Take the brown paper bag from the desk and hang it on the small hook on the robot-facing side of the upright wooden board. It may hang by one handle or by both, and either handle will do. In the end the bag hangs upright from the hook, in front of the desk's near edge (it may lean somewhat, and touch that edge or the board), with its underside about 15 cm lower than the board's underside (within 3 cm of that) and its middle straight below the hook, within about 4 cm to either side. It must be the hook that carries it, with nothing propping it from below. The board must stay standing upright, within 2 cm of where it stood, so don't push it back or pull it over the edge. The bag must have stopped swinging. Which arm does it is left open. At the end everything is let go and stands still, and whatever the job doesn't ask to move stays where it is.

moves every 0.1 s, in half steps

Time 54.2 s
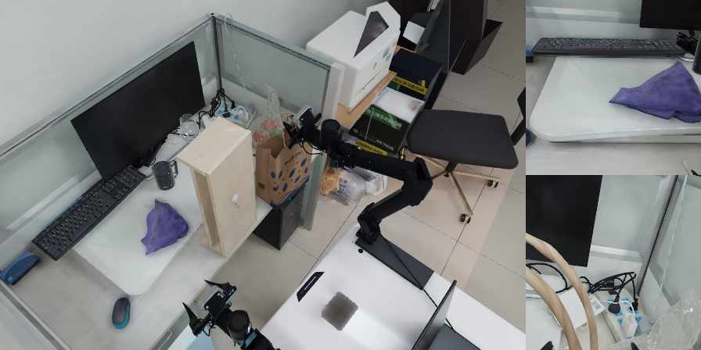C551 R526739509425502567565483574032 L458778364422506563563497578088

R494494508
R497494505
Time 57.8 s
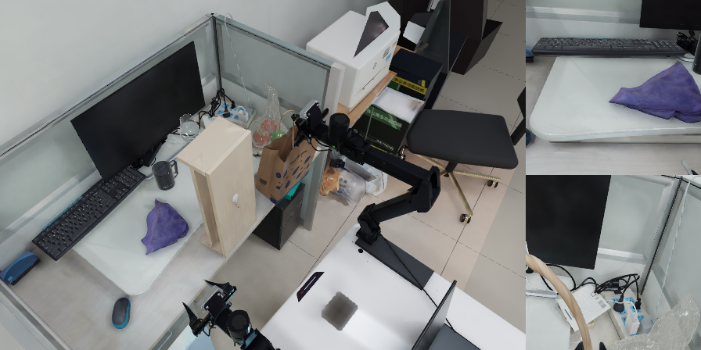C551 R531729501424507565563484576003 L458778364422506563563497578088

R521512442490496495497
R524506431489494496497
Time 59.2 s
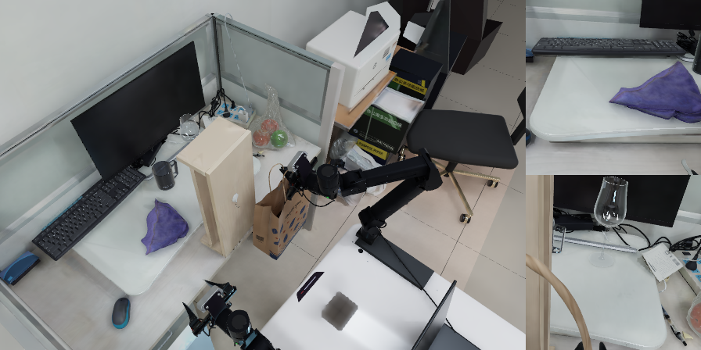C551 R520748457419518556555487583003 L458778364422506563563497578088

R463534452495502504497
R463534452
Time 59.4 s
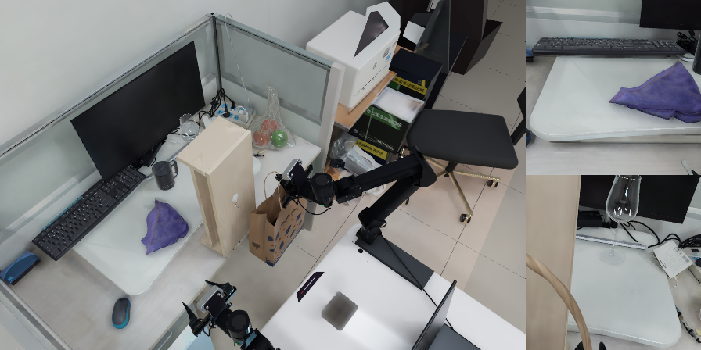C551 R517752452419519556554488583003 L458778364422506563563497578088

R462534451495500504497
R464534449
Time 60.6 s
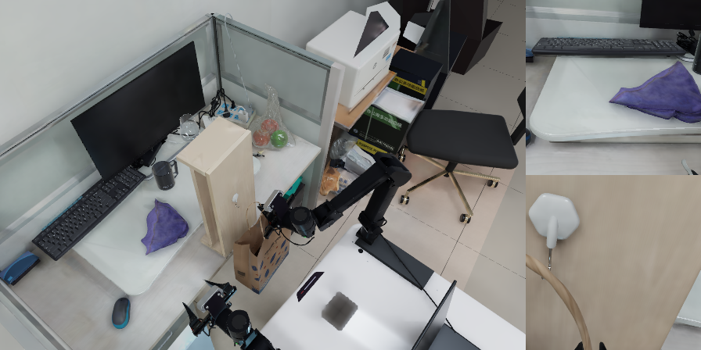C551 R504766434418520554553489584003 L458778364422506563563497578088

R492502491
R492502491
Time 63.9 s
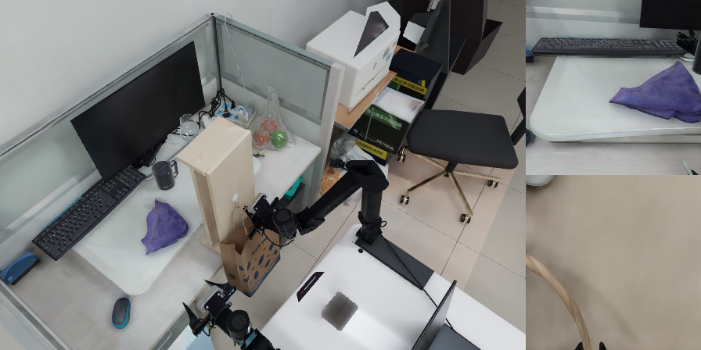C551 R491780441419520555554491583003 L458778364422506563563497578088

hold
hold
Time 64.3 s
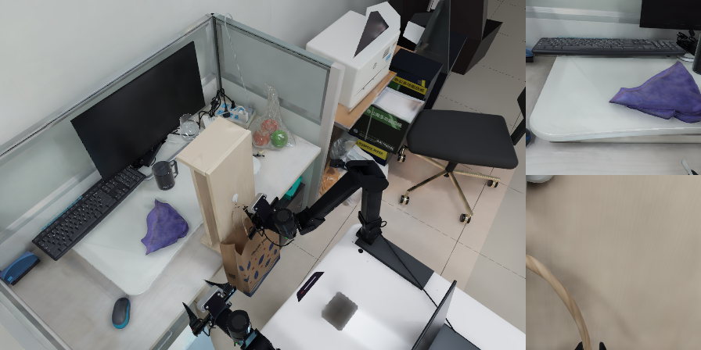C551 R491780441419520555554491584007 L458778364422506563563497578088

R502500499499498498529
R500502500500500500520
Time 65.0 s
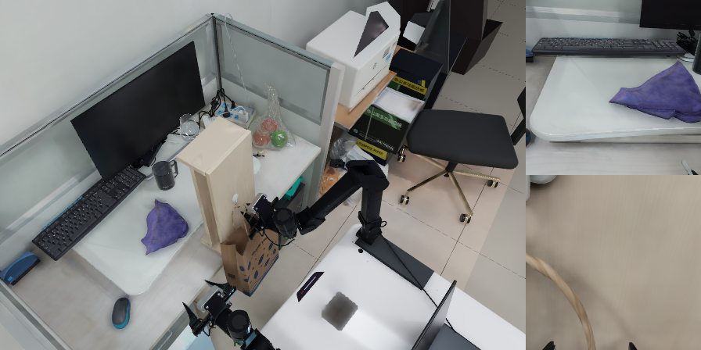C551 R492781440418520554553491584031 L458778364422506563563497578088

R535496477
R552490465
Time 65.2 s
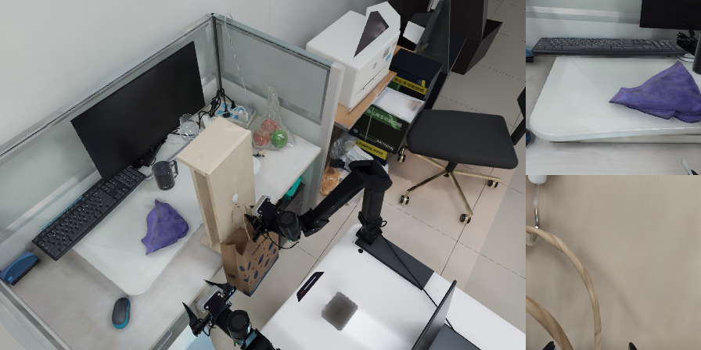C551 R495780437418520554553490584031 L458778364422506563563497578088

R560488463
R549492471
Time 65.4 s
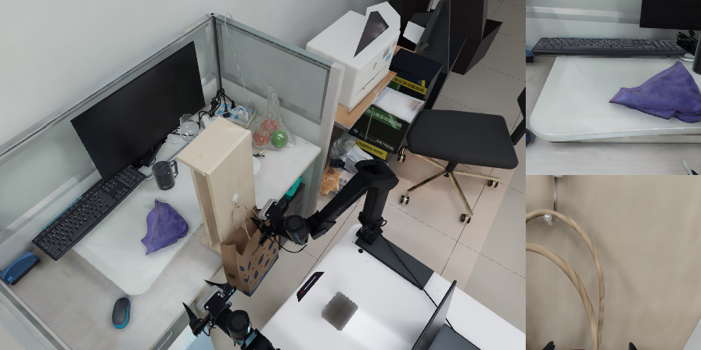C551 R501779433418519553553491584031 L458778364422506563563497578088

R546484473499502498521
R547476475500502497521
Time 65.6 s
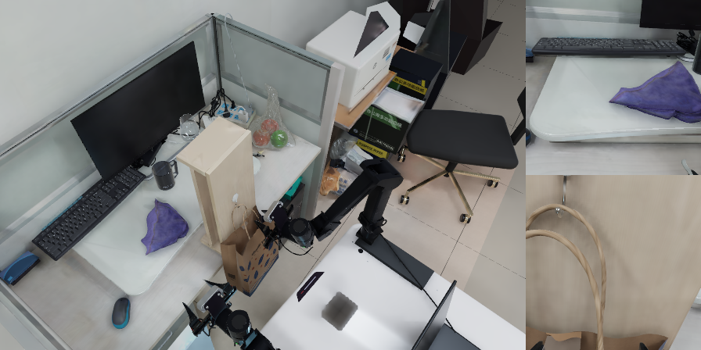C551 R505777430418520553553491585046 L458778364422506563563497578088

R545474476500502500511
R528488489
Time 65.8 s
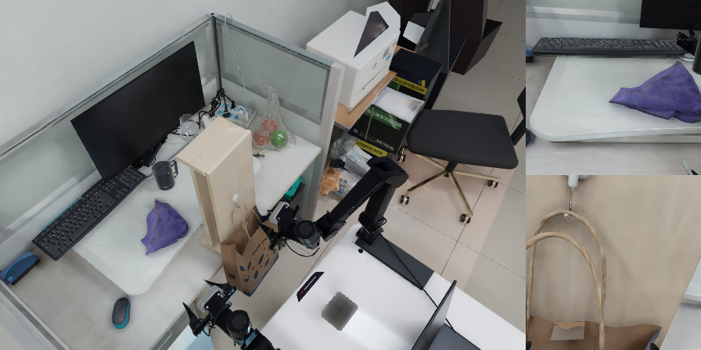C551 R508775428418519553553491585052 L458778364422506563563497578088

R531470486502502499536
R541446477502502499536
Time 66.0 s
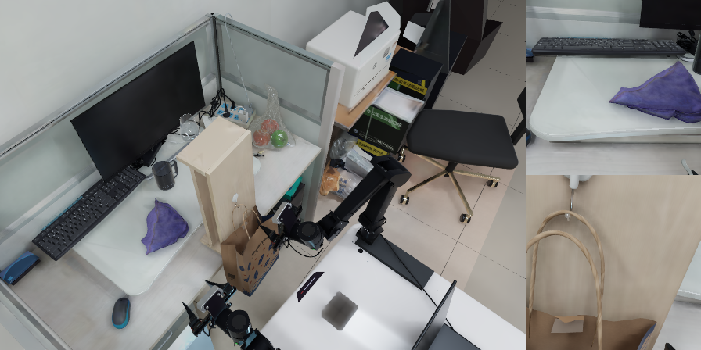C551 R511772426418520553552491585075 L458778364422506563563497578088

R531454484500502500521
R514486498
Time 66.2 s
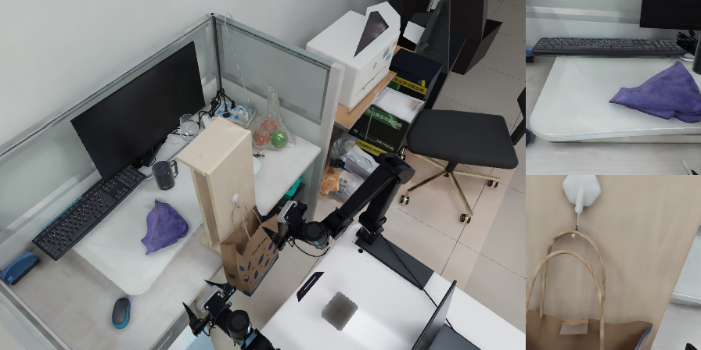C551 R513767424417519553552492585087 L458778364422506563563497578088

R504502505
R503498503
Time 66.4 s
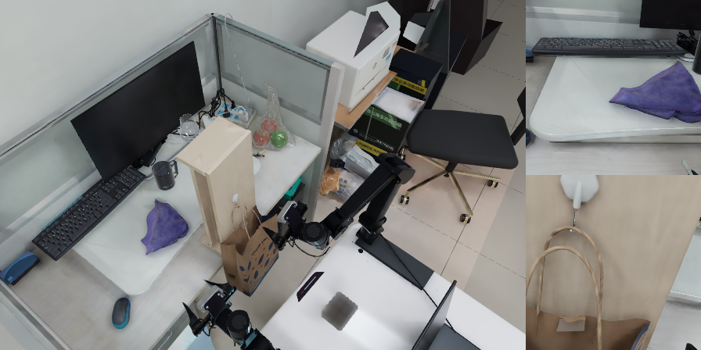C551 R514768425418520553553491585087 L458778364422506563563497578088

R503498503
hold
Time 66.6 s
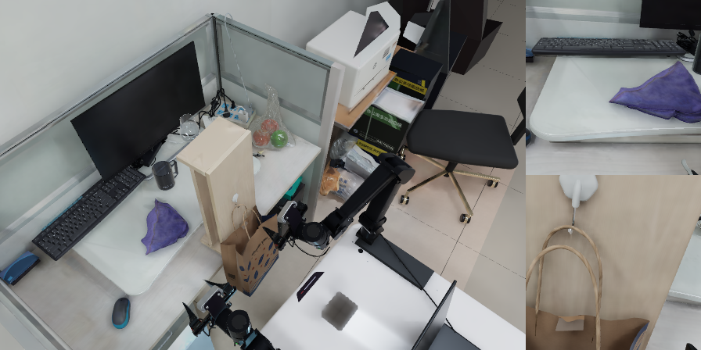C551 R514768425418520554553491584087 L458778364422506563563497578088

hold
hold
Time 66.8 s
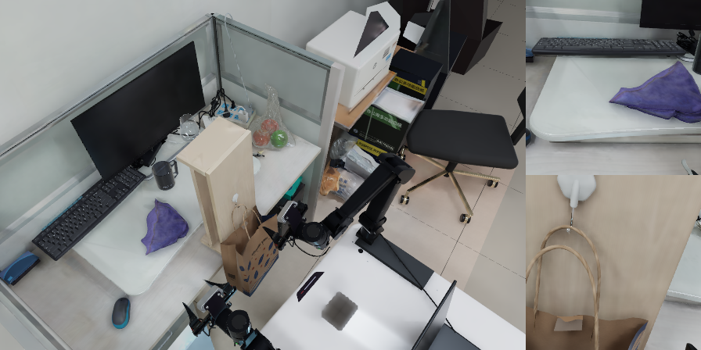C551 R514768425418520554553490584087 L458778364422506563563497578088

hold
hold
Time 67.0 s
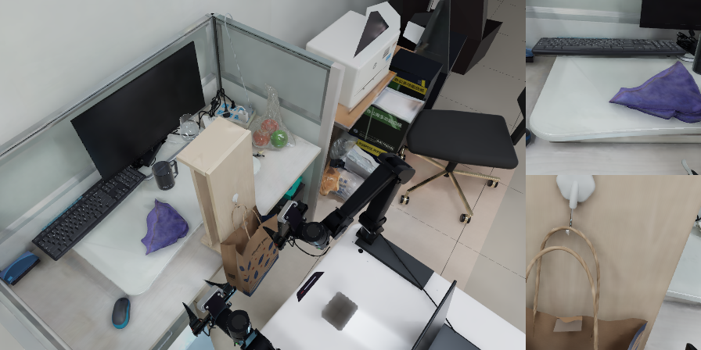C551 R514768425418520554553491584087 L458778364422506563563497578088

hold
hold
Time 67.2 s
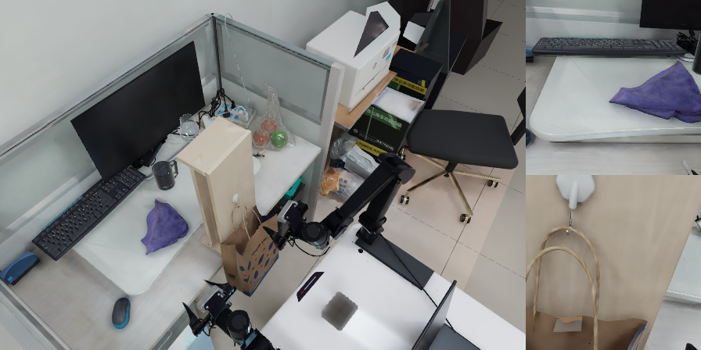C551 R514768425418520554553491584087 L458778364422506563563497578088

hold
hold
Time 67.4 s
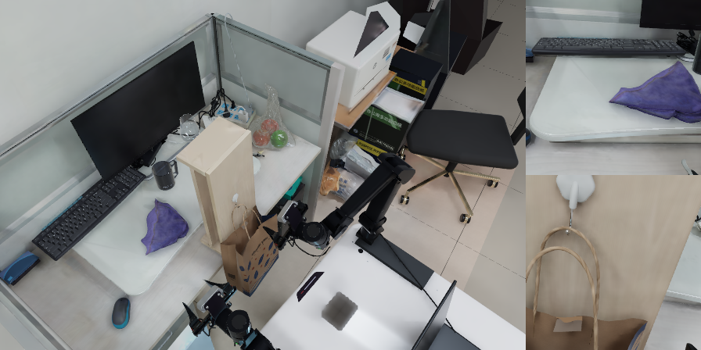C551 R514768425418520554553491584087 L458778364422506563563497578088

hold
hold
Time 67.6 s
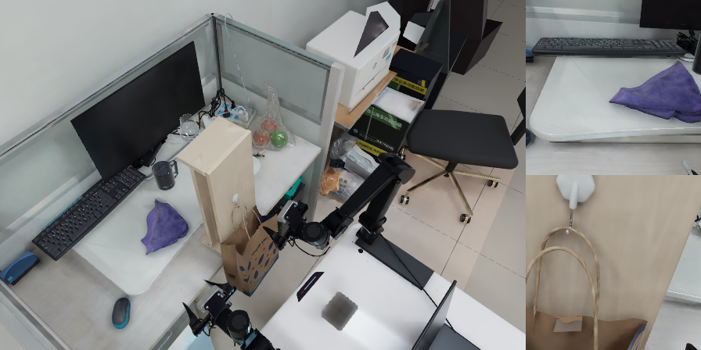C551 R514768425418520554553491584087 L458778364422506563563497578088

hold
hold
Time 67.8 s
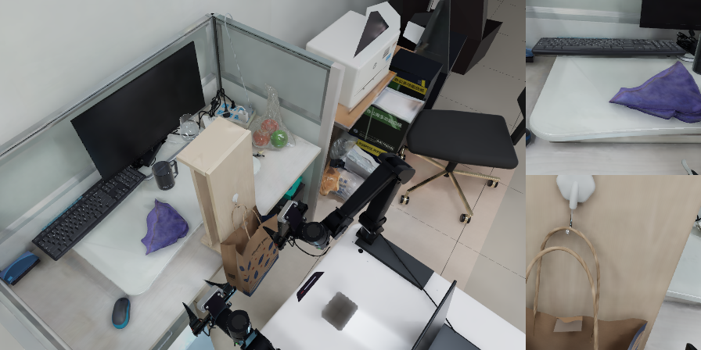C551 R514768425418520554553491584087 L458778364422506563563497578088

hold
hold
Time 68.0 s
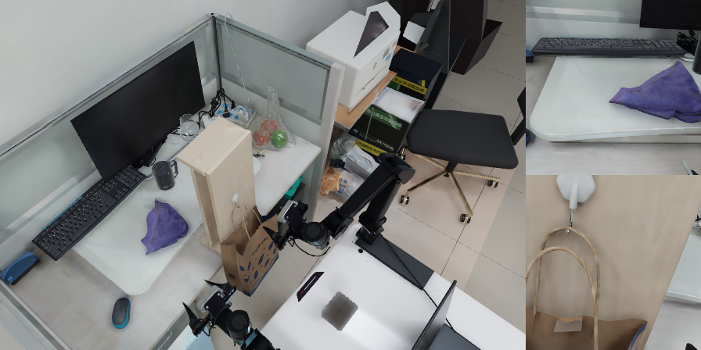C551 R514768425418520554553491584087 L458778364422506563563497578088

done
